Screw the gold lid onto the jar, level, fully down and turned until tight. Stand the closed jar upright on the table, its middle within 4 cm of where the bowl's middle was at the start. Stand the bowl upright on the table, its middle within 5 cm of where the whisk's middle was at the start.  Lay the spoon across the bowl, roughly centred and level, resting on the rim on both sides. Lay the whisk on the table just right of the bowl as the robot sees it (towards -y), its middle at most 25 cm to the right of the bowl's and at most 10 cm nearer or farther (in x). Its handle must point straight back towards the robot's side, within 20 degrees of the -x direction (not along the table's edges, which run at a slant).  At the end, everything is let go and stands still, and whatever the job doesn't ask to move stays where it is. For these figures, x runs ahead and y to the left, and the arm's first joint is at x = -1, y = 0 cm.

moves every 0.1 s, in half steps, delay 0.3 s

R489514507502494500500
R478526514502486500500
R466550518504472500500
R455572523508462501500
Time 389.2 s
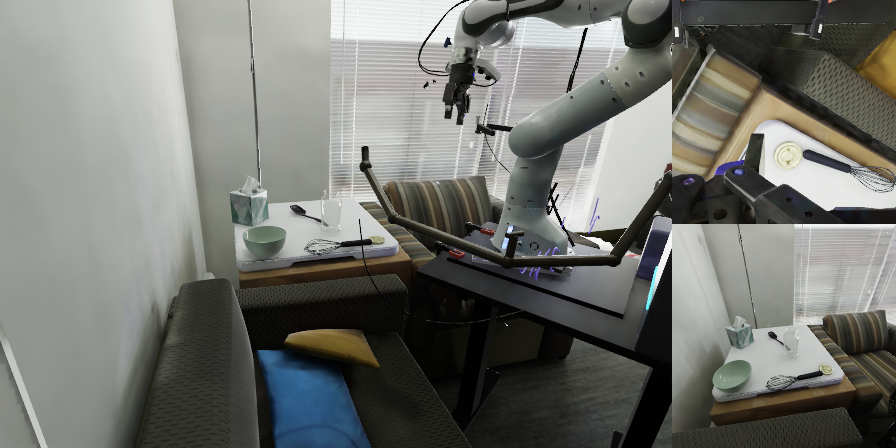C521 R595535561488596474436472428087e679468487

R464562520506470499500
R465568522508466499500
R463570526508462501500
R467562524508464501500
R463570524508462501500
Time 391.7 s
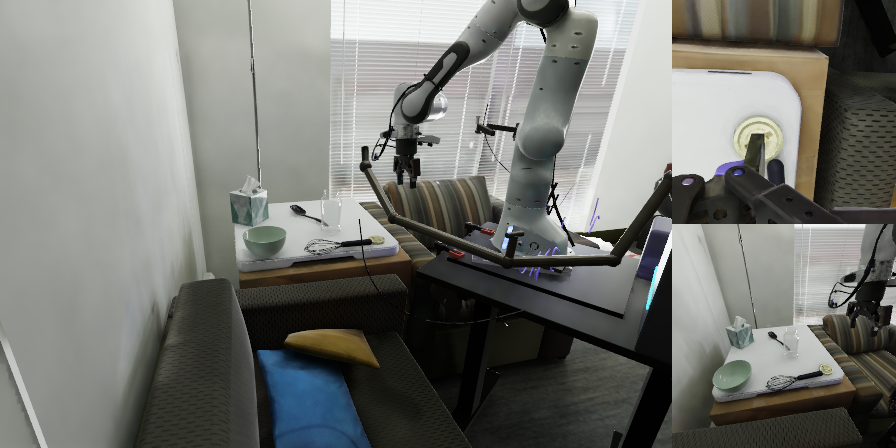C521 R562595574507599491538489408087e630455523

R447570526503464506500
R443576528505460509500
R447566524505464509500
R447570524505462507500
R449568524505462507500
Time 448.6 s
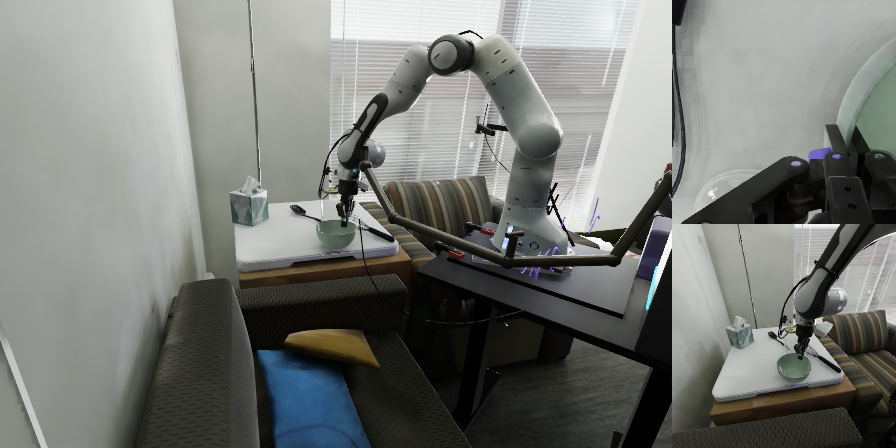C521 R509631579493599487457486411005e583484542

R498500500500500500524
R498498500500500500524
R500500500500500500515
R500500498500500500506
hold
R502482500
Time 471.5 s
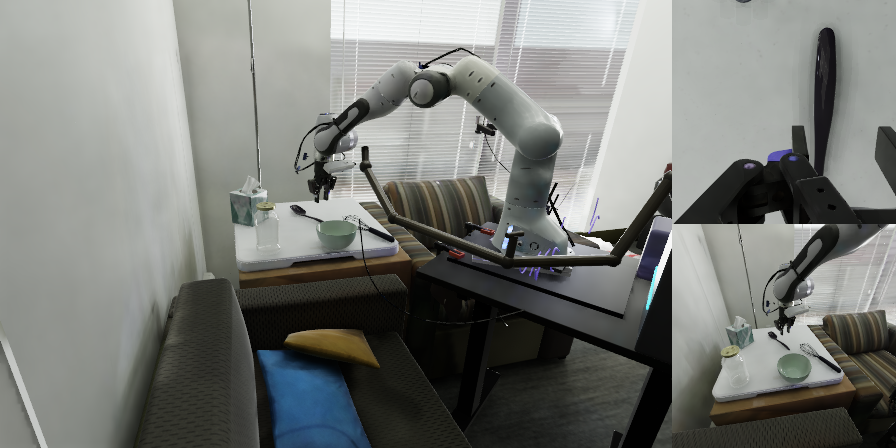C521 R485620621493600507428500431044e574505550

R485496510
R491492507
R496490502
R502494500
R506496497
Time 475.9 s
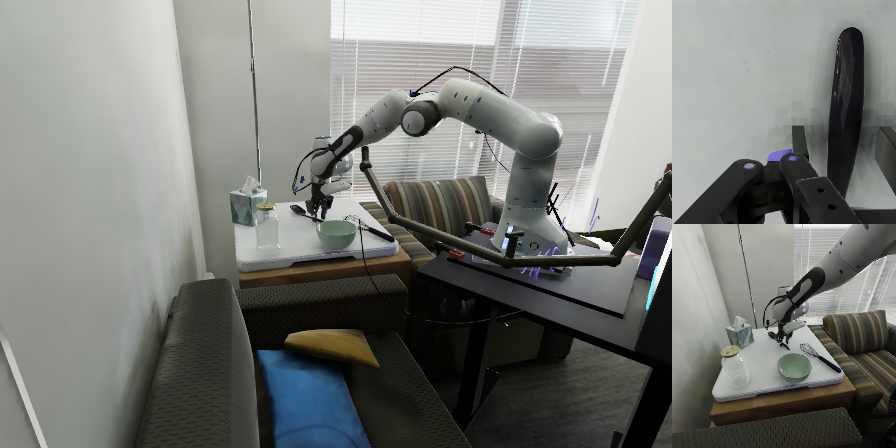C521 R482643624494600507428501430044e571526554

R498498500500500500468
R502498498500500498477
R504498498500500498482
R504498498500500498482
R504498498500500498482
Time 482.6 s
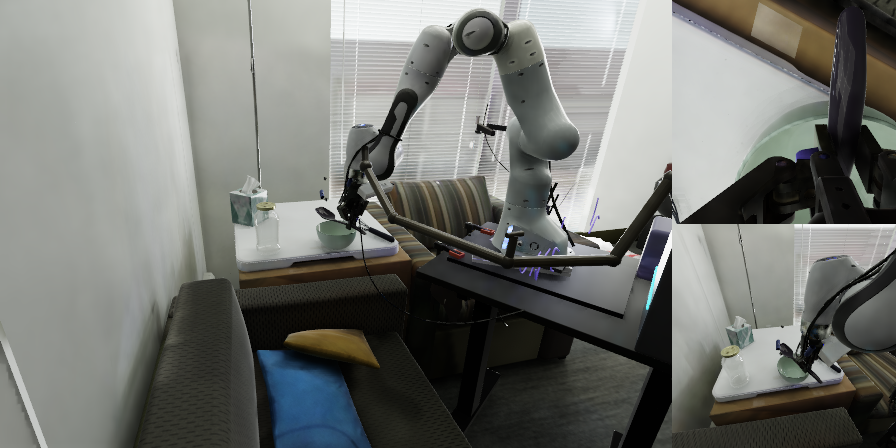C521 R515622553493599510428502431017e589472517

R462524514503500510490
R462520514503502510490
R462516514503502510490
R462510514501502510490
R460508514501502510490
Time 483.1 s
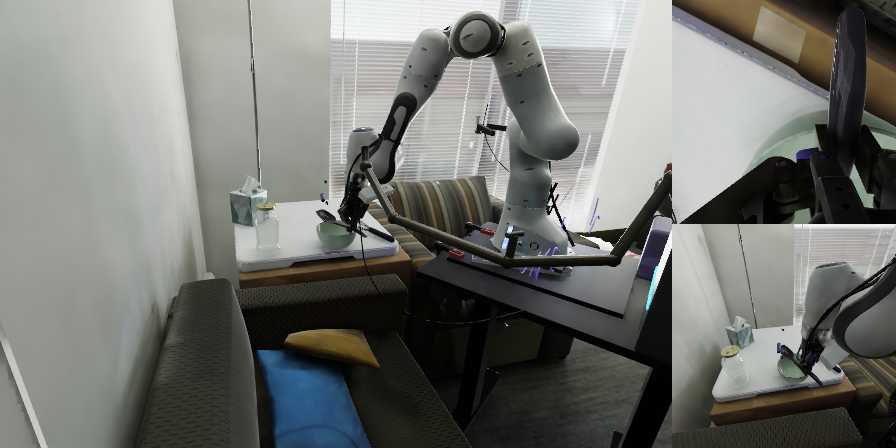C521 R515625553493599511428503431017e587473517

R460506514501502510490
R460506516501502510490
R466508514501502508490
R473508511
R481506506
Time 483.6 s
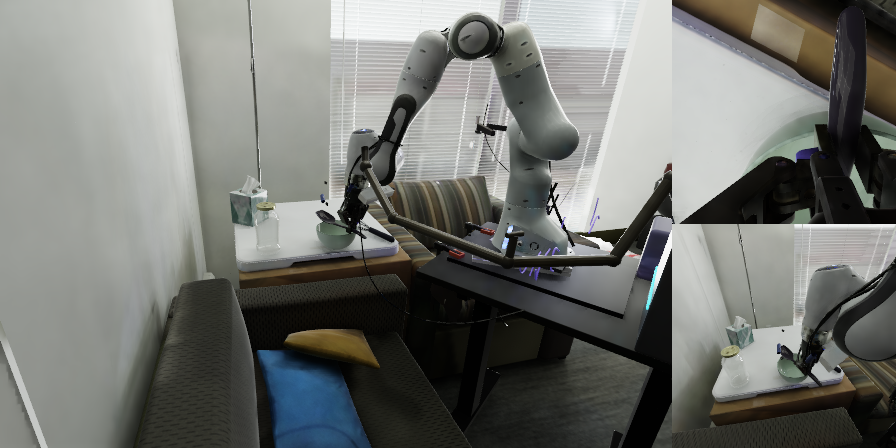C521 R514625553491599511428501431017e586474518

R490502501
R496500500
hold
R502496500
R504496500
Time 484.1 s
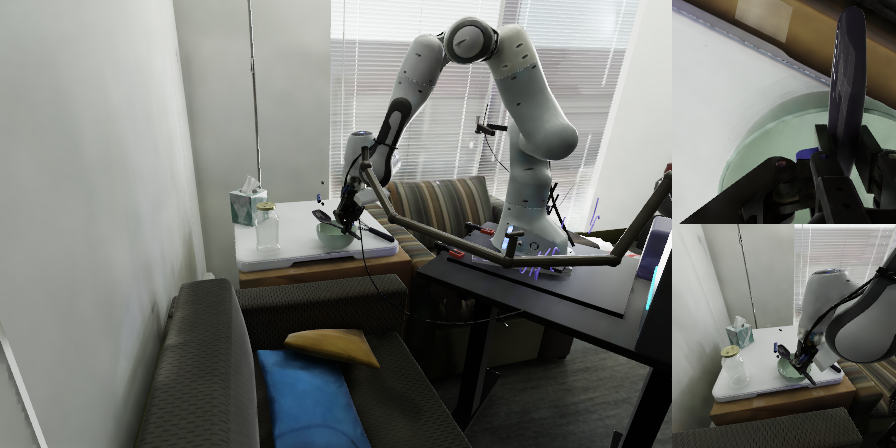C521 R510626554489599512427500432017e584476519

R504496500
R504496500
R504496500
R504496500
R504496500
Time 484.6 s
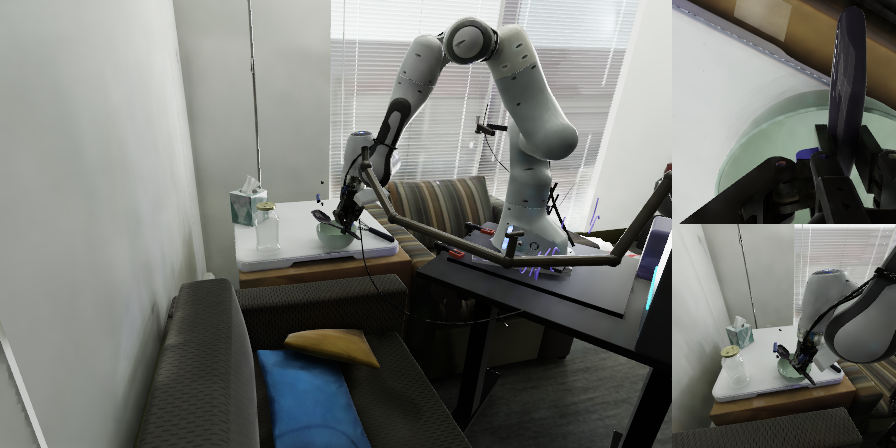C521 R510626555488599512427500431017e584476519

R504496500
R504496500
R504496500
R504496498
R504496498
R504496498
R504496498
R504498498
R504500498
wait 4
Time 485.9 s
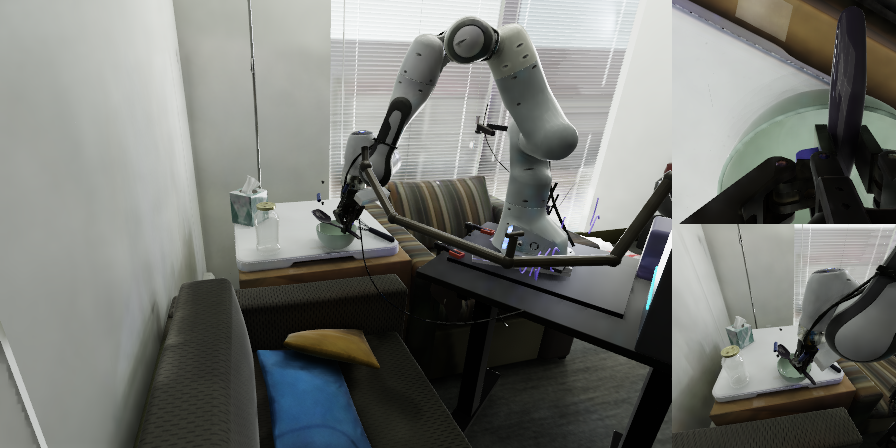C521 R511626555488599512427500431017e584476519

hold
R498500500500498500520
R498498500500498500520
R498498500500500500520
R498498500500500500513
hold
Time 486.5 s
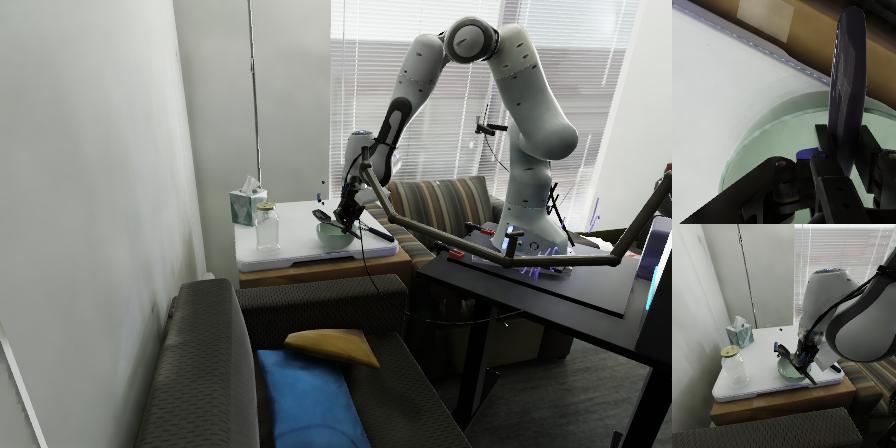C521 R511626554489599512428500431024e585476519

R500500498
R502486498
R504470496
R509444493
R515424488
R518410484
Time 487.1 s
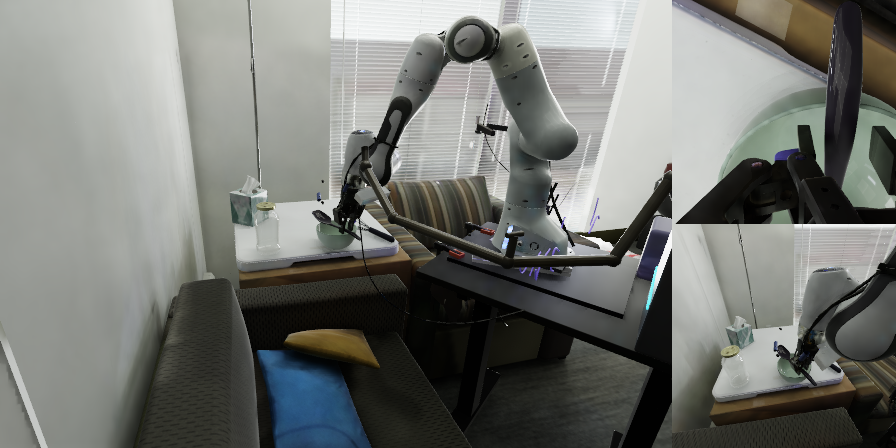C521 R510625555488599512428499431037e586474518

R522406482
R522422484
R522438486
R517464492
R515484496
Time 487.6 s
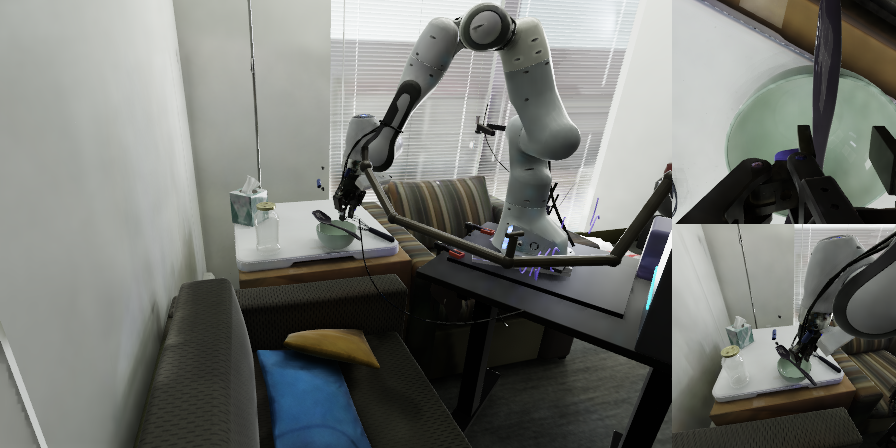C521 R511609553487599511429498430037e595468516

R510496497
R508502499
R506502501
hold
hold
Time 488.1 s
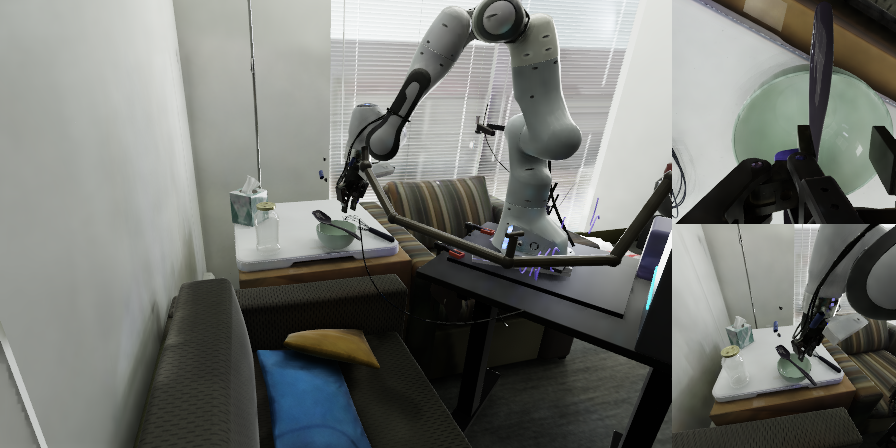C521 R512606552487599510429498430037e600464516

hold
hold
hold
hold
hold
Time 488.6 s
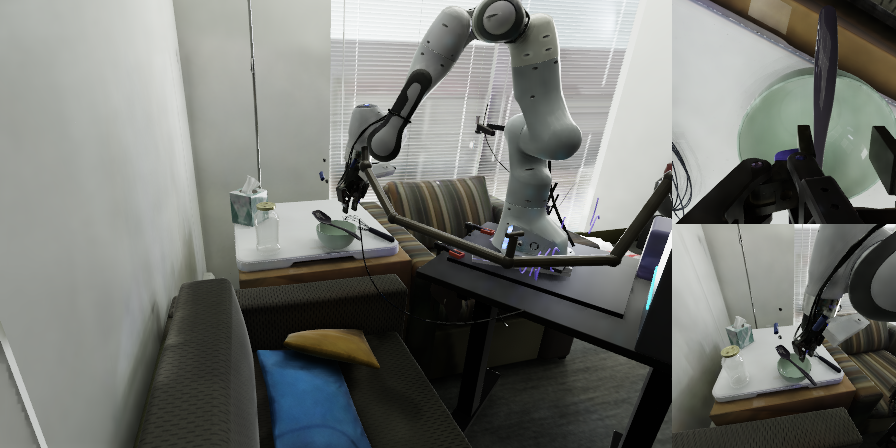C521 R513606552488599512428500431037e600464516

hold
hold
hold
hold
hold
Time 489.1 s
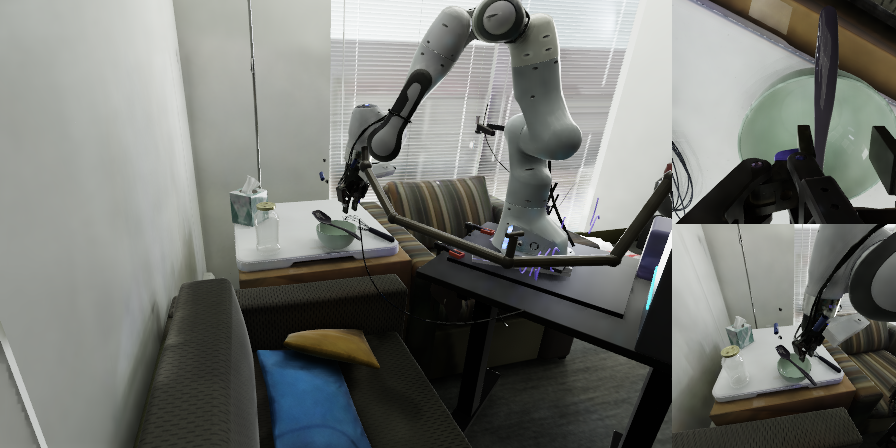C521 R513606552489599512428500431037e600464516

hold
hold
hold
hold
hold
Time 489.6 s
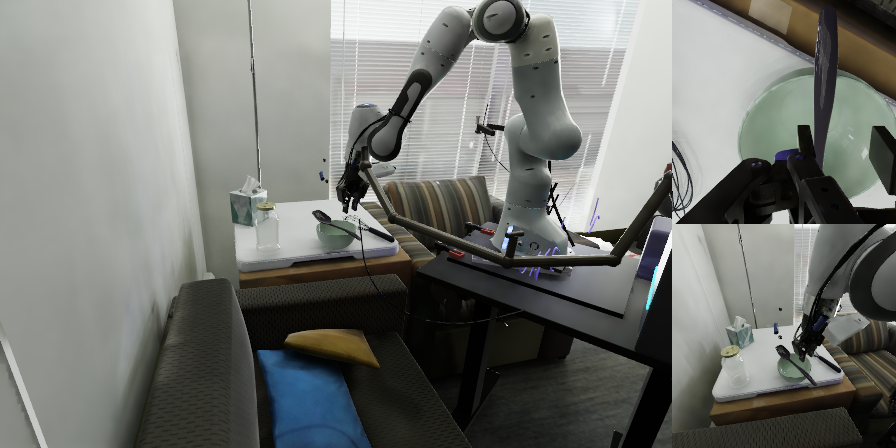C521 R513606552488599512428500431037e600464516

done
